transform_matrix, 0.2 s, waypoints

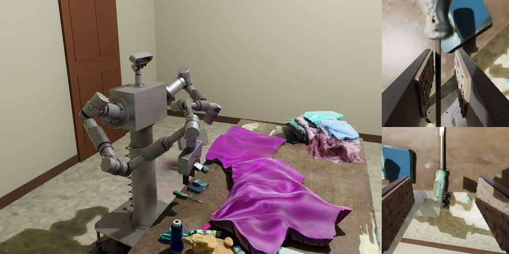R 570 -338 127, -16 16 -98, 11 -98 -17, 54. L 489 -139 101, 28 -19 -94, -56 -83 0, 18. Base. Camera 1264 -1451 846, -49 80 -34, 85 52 0
right matrix: 0.982 0.109 -0.157 0.570 0.133 -0.979 0.155 -0.338 -0.137 -0.173 -0.975 0.127; gripper: 0.054
left matrix: 0.781 -0.557 0.283 0.489 -0.525 -0.830 -0.187 -0.139 0.339 -0.003 -0.941 0.101; gripper: 0.018
base: 0.000 0.000 0.000

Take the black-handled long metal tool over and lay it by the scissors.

right matrix: 0.966 -0.251 -0.068 0.571 -0.235 -0.954 0.185 -0.233 -0.111 -0.163 -0.980 0.138
left matrix: 0.786 -0.551 0.281 0.489 -0.518 -0.835 -0.188 -0.139 0.338 0.002 -0.941 0.101; gripper: 0.000
base: 0.000 0.000 0.001
